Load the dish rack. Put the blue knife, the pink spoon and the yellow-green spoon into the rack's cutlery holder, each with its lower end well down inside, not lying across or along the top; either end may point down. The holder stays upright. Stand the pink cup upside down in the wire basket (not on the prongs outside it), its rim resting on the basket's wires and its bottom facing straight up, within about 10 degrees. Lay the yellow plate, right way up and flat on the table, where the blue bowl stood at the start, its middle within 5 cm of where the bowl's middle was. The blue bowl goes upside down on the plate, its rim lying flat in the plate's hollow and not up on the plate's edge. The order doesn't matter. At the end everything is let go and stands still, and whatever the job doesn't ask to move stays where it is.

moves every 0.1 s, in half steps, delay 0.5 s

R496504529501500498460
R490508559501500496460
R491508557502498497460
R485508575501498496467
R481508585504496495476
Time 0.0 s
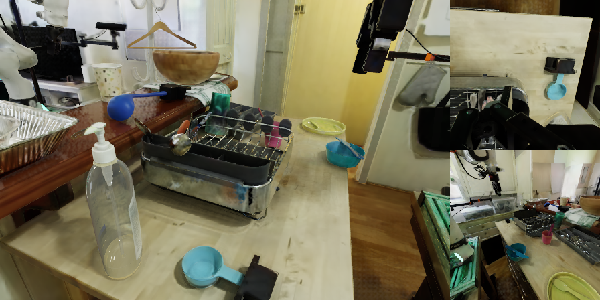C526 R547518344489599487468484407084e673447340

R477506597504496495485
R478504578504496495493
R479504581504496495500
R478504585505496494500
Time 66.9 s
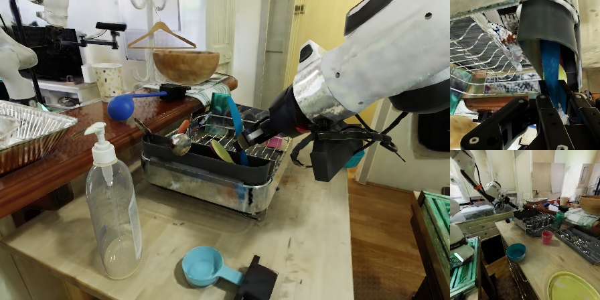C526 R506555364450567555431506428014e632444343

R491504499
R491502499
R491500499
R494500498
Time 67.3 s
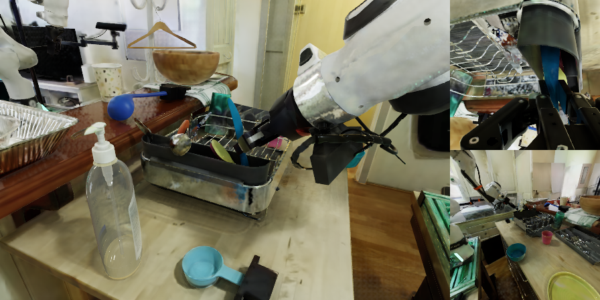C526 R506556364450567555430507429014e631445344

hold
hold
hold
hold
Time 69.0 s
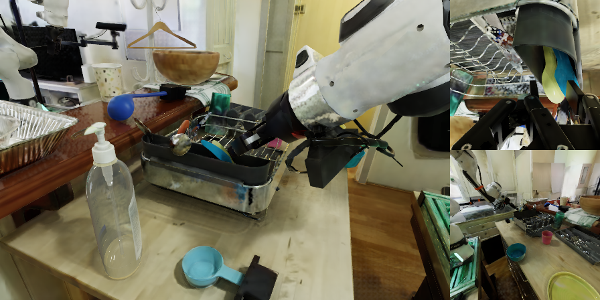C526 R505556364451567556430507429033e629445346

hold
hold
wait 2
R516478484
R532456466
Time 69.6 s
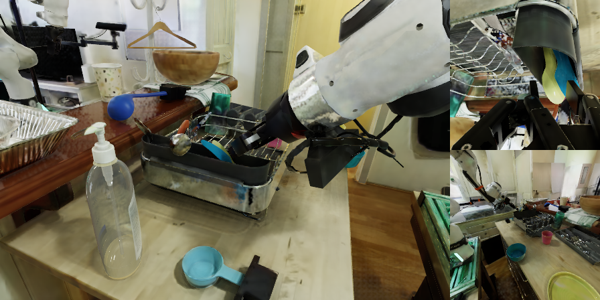C526 R505556364451567556429507430033e630445345

R553440464501498486540
R571428467503498472540
R580438506501496464540
R581452541500496458540
R566476552500496466532
R561498566492494463524
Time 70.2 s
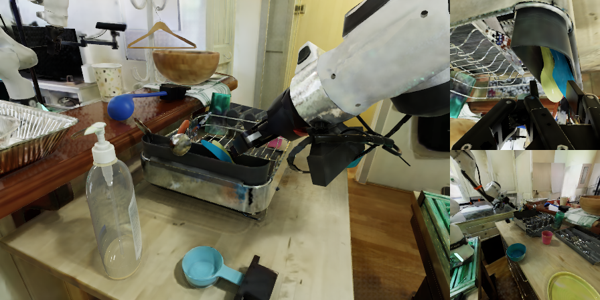C526 R507554360455570556428508431036e634445341

R558512574488492459515
R548516564489492465507
R546516570486490465500
R547518571481488464500
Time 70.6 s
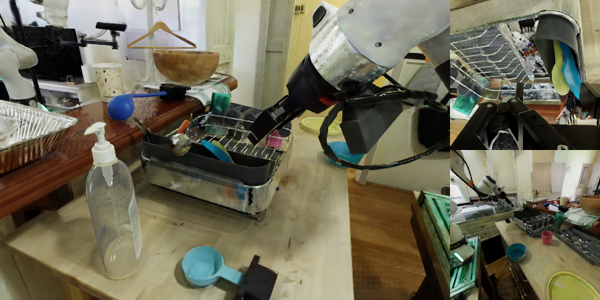C526 R518544361468577555430520431069e644444334

R540516561482490467500
R540516568478486469500
R537518571474484471500
R530518564474486474500
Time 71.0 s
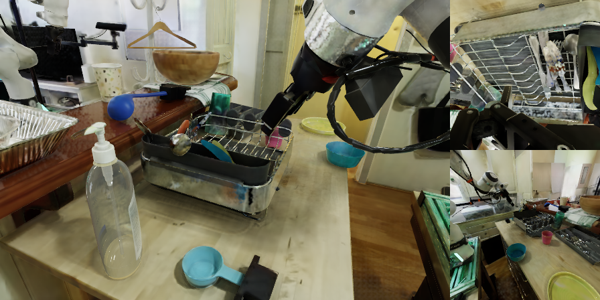C526 R525545371480585549436527428084e648444335

R530522571472484477500
R529524575469480478500
R526524570470482481500
R527526576469480485500
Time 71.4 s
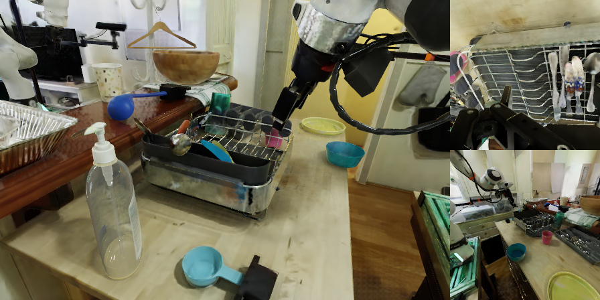C526 R532546380491592539444527422084e648443338

R526528580467478488500
R525526575469480492500
R526526583468480497500
R527528589466478500500
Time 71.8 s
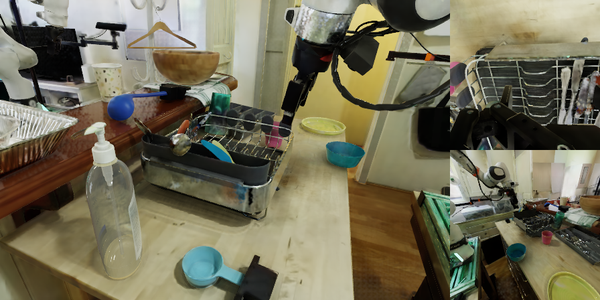C526 R538548391497597525452520414084e647443342

R526526583470480501500
R528528591471480506500
R528530594472478512500
R526530588475480511500
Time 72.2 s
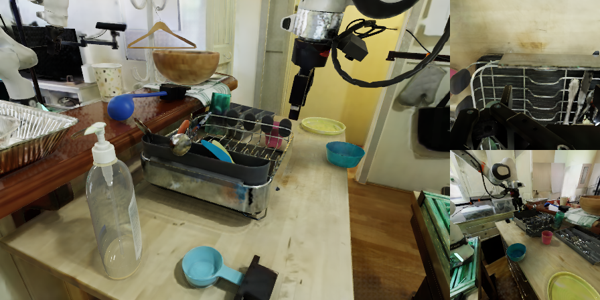C526 R542550400498600509461507408084e645443347

R529532593478480516500
R530532595478480521500
R526532588480482520500
R530534595485482524500
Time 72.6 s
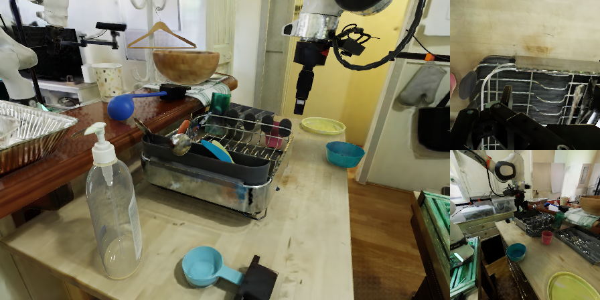C526 R547552411493599492471491405084e643443352

R529536600487482528500
R527534589491484526500
R531536594495486528500
R530540598497486532500
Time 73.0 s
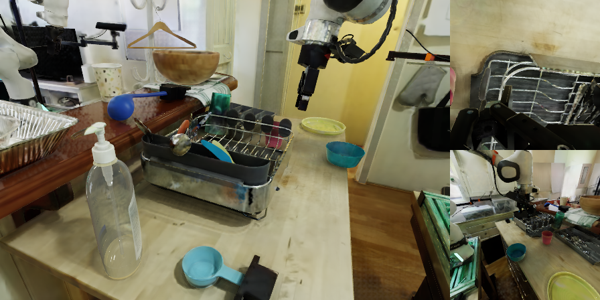C526 R551555422482596480483477404084e641444358

R528538587499490529500
R531542594503490530500
R530546598508492533500
R526542583507492527500
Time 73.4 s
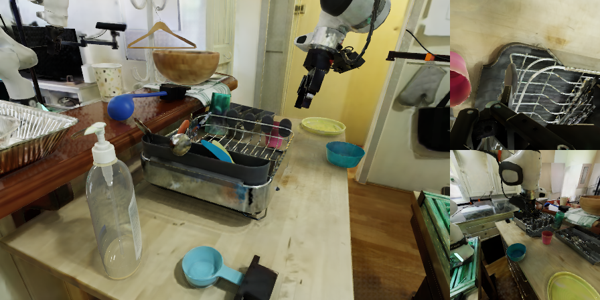C526 R554557433468591473495470405084e638445364

R527548589512494528500
R525554595517496532500
R522550580514496525500
R518560577518498523500
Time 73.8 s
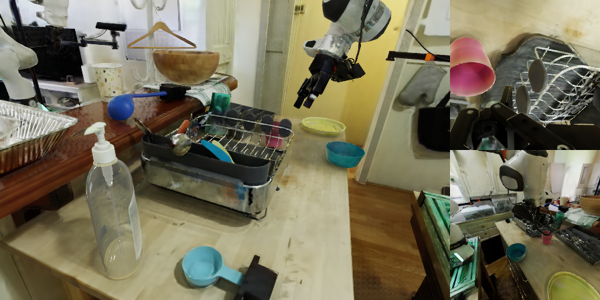C526 R557560444453584472505471404084e635446369

R513562571519500521500
R506562566520502520500
R510558554516502512500
R507558542514502505500
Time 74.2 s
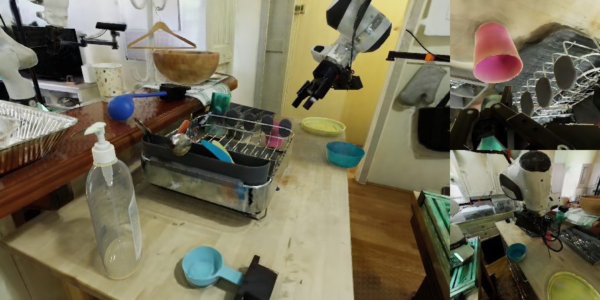C526 R558563455439576477512480403084e633449375

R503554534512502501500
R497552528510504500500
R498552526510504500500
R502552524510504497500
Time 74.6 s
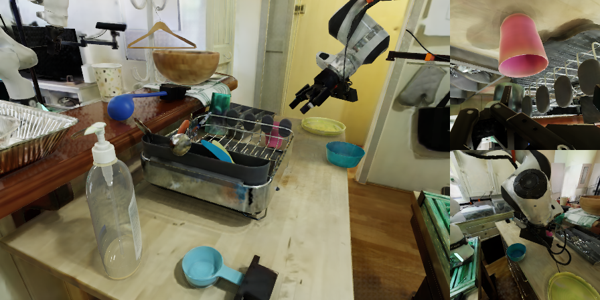C526 R557567461429568483514490402084e631451380

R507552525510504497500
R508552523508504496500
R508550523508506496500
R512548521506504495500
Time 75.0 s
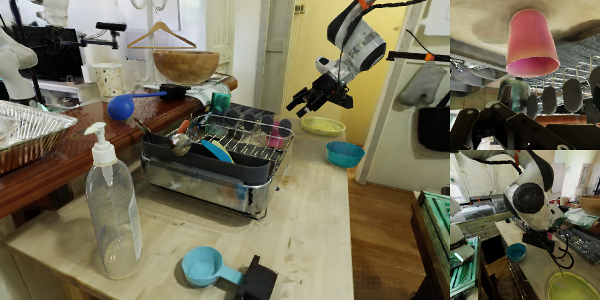C526 R555570463426565486515495401084e629453383

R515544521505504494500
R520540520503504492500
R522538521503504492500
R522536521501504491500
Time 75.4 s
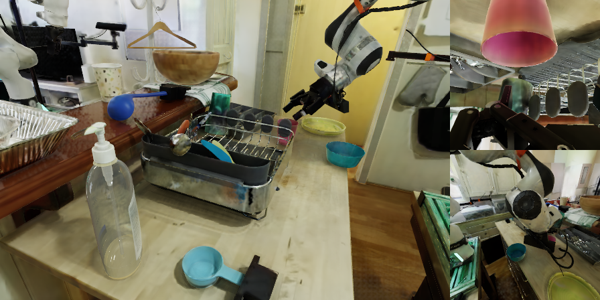C526 R552572463424564488514499401084e627454384

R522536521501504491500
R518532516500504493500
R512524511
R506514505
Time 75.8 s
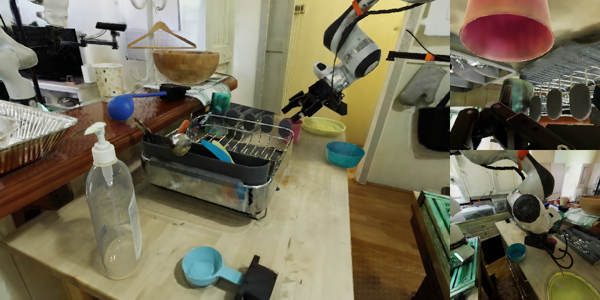C526 R552573463423563489514500401084e627454384

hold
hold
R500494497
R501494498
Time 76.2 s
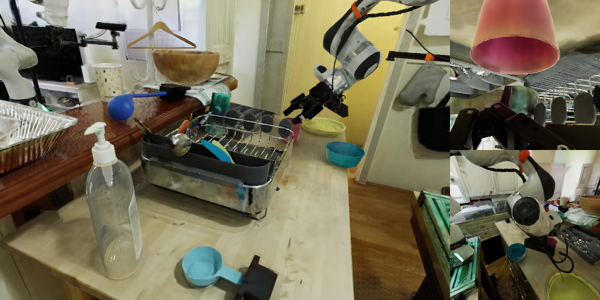C526 R554577465425565491512500401084e626455386

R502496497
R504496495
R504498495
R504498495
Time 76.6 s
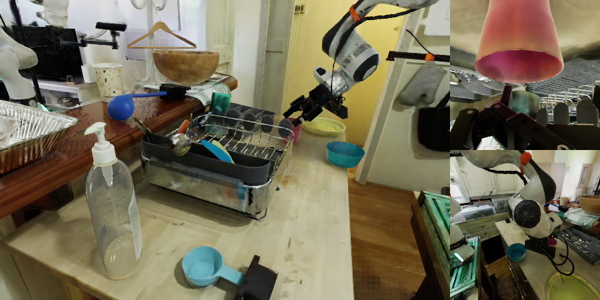C526 R554578466425566491512500401084e626456387

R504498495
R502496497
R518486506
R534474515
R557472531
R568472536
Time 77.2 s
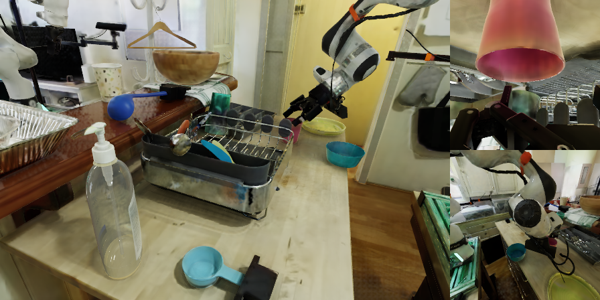C526 R554578466425566491512500401084e626456387

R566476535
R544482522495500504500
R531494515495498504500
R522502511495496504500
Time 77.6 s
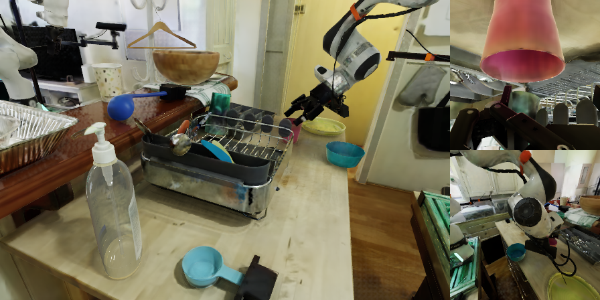C526 R558577468426567492513501401084e627455387

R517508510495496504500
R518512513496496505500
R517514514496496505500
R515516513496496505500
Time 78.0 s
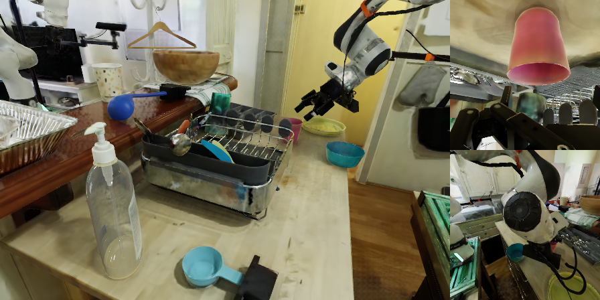C526 R567575473426567493511502401084e630455387

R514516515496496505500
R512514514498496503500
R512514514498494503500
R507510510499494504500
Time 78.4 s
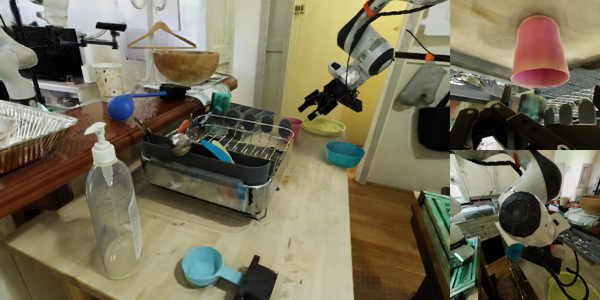C526 R570575474426567493511501401084e631455388

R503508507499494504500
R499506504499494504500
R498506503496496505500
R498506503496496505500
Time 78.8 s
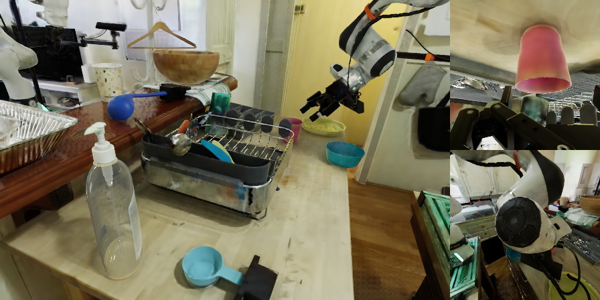C526 R573577476426567493510500401084e631456390

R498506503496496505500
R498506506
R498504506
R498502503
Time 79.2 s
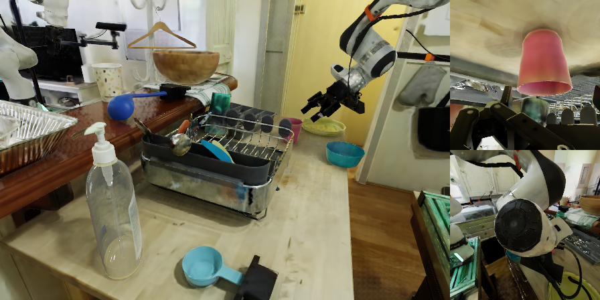C526 R573577476426567493511501401084e631456390

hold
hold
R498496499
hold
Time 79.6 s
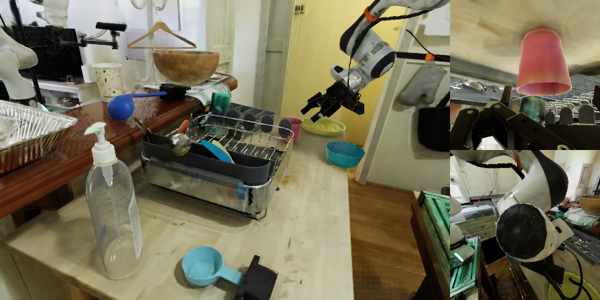C526 R574578477425566490512499401084e630457392

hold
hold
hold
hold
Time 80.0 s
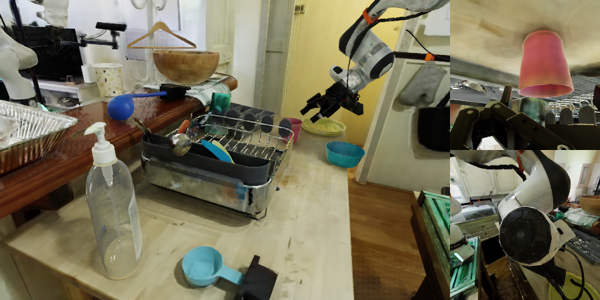C526 R573578477425566490513499401084e630458393

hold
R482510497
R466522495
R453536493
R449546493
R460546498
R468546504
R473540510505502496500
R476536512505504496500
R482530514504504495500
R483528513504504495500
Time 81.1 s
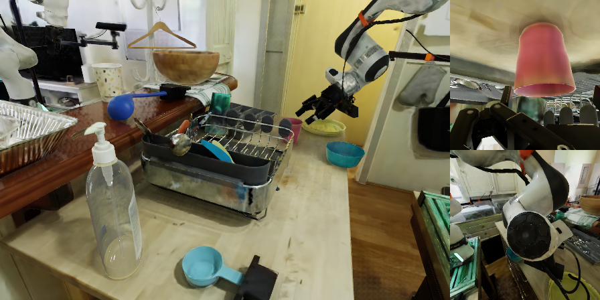C526 R567581474424564489514498401084e628459393

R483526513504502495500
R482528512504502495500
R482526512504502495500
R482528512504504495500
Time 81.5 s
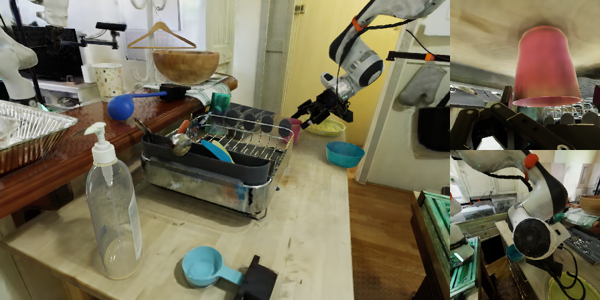C526 R564584474424564489514499401084e626461395

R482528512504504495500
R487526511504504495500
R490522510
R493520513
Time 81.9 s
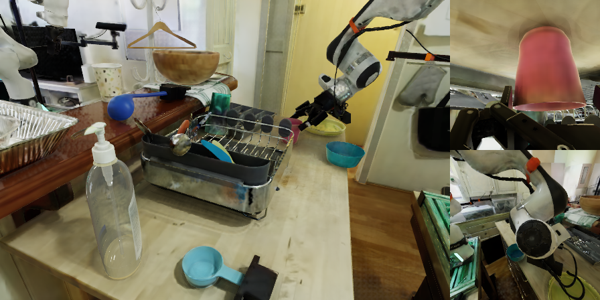C526 R562585474424564489514499401084e625462395

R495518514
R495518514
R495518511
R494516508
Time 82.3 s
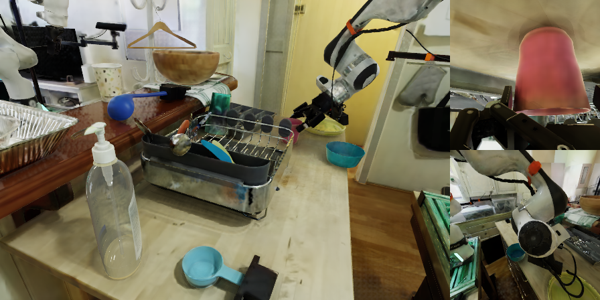C526 R561587474424564489514499401084e624462396

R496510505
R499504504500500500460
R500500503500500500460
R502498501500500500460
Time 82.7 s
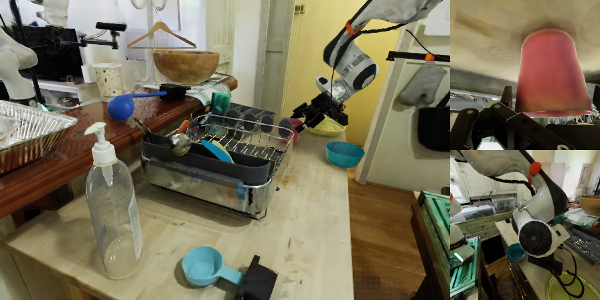C526 R560588475425565490513500401084e624463396

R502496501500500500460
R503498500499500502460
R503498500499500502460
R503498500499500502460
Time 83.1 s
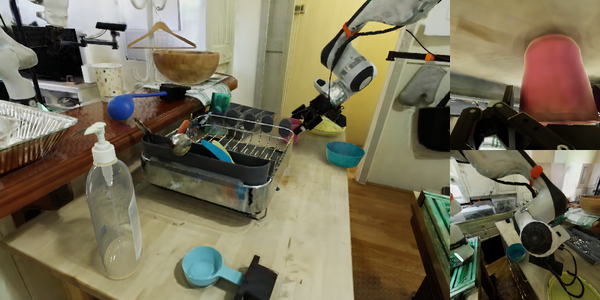C526 R560589475426566491512500401072e623463397

hold
hold
R498498496
R498498496
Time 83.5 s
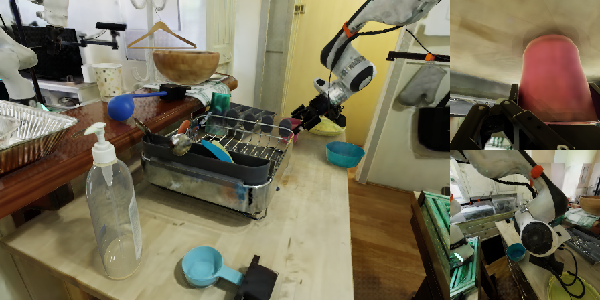C526 R560589475426566491512500401071e623464397

R498498496
R498498496
R498498496
R500498497
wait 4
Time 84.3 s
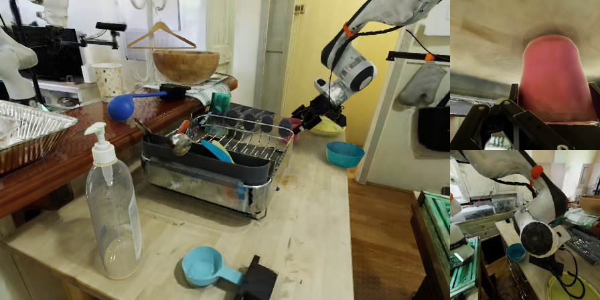C526 R560589476425566491512500401071e623464397

R500486500503498492490
R500470500505498486490
R503464502508496471490
R506462505512494457490
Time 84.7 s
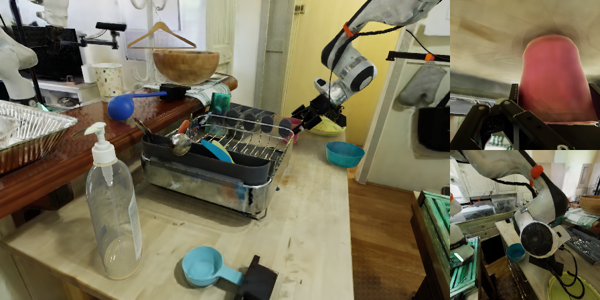C526 R560589475425565491512500401071e623463396

R510468510514494446490
R512472518516494440490
R515484523518496441490
R519492528518498441490
R521498532519498442490
R521500535520498441490
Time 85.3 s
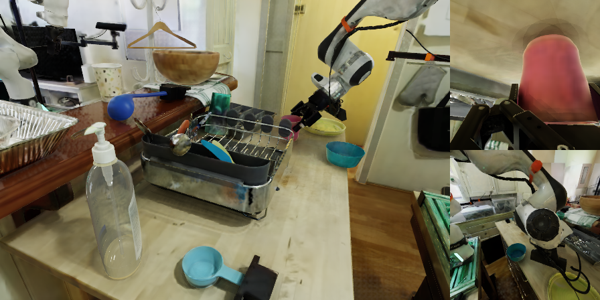C526 R560586476435575490517502401071e622461393

R518502540520496441490
R516506543522496442490
R512510548522496442490
R512512548522496442490
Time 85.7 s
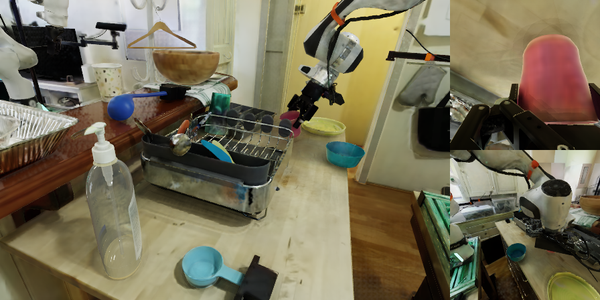C526 R562585477459591493523503403071e618460389

R510512547522496442490
R510510544522496442490
R508508543522496442490
R507506542521494444490
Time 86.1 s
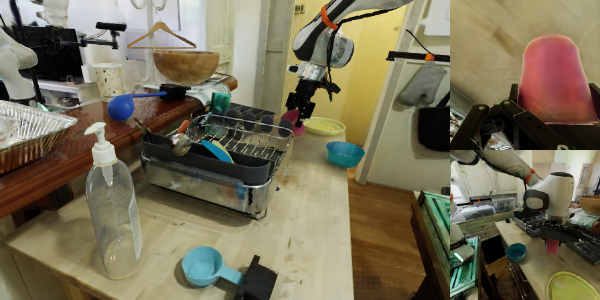C526 R564586480485599498528503404071e612461386

R504504540521494446490
R503504537520496448490
R501502533521496454490
R499498532520496458490
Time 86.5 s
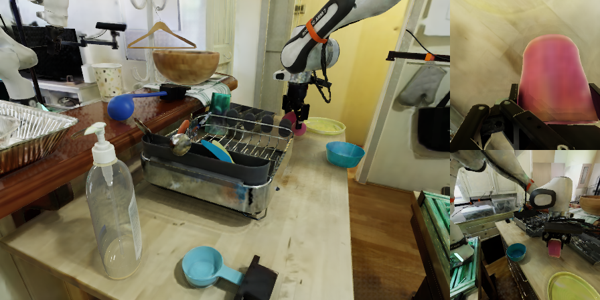C526 R567589483512599506533502406071e603467385

R496496529519498464490
R496494526517498470490
R496494526515500479490
R495498524515500486490
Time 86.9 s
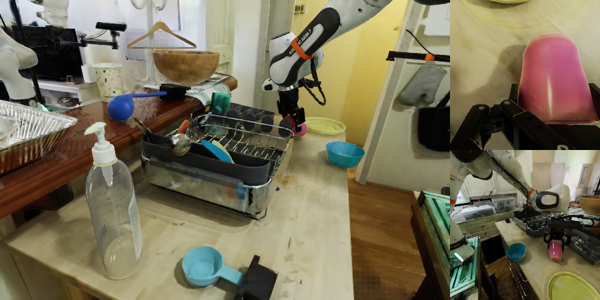C526 R568592485534593512537499407071e595474384

R496500522513500489490
R498498520512500494490
R497496518512500494490
R497496518512500494490
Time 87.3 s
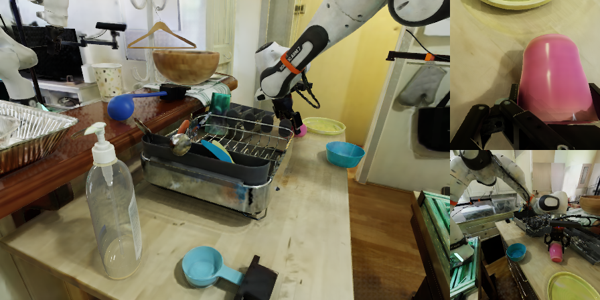C526 R568595486546587516539497408071e589480383

R497496518512500494490
R497496518512500494490
R497496518511500495490
R497496515511500495490
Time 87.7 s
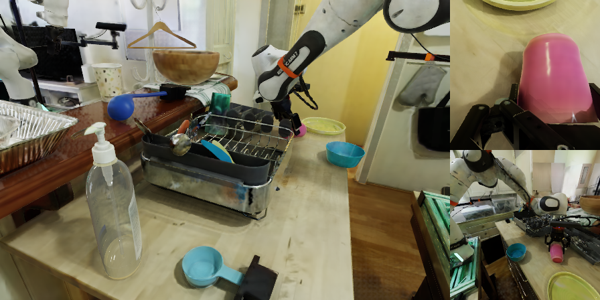C526 R568595487547586517539497408071e588482383

R495496511507500497490
R494498508
R494498505
R495498504
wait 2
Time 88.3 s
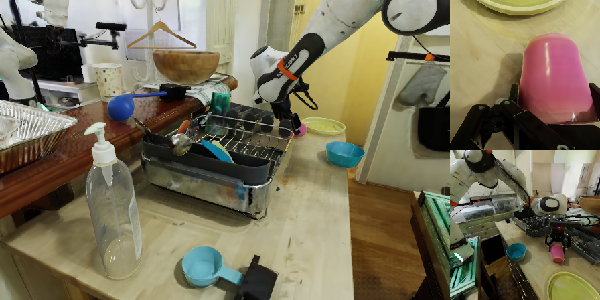C526 R568595488550584520538499408071e587483383

hold
hold
R500498497499500502514
R500498497499500502514
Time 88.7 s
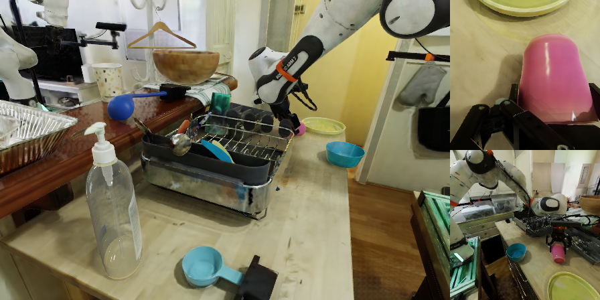C526 R568595489550584521539500408071e586483382

R500500497499500502514
R501500498499500502508
R501500498
R501500496
R501500496
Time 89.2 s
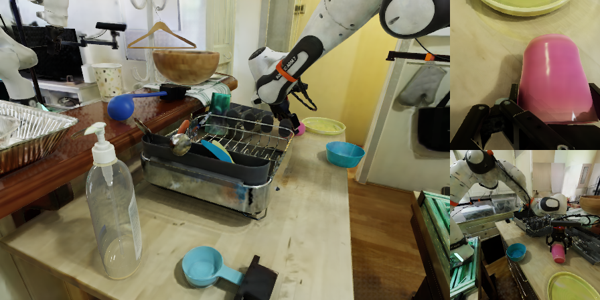C526 R568595489550584522539501408077e586483382

R499500494
R499500494
R499500494
R499500494
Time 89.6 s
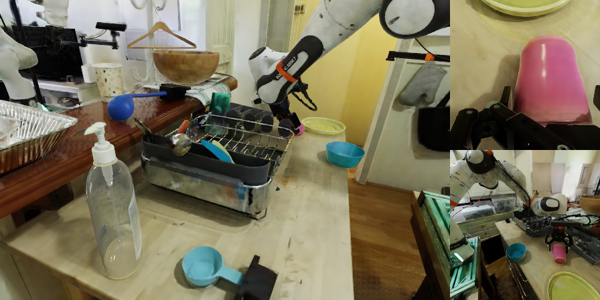C526 R568595489550584522539501408085e586483383

R501500496493500513500
R501500496490500525500
R504500495483500537500
R506498495478500548500
R507494493474500553500
R507492490473500555500
R505492486475498556500
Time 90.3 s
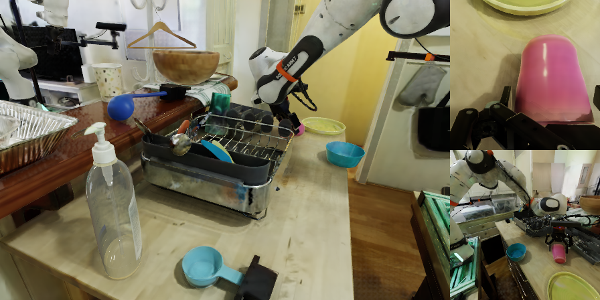C526 R567595490548585521539501408085e587483383

R502496484476496554500
R500498483477496555500
R499500484477496555500
R501502486479496554500
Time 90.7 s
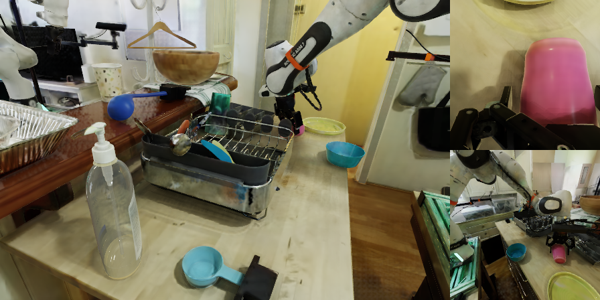C526 R568596491526596511537501407085e596476389

R501502488479496554500
R503502490477496552500
R502502487477496552500
R501502486475496551500
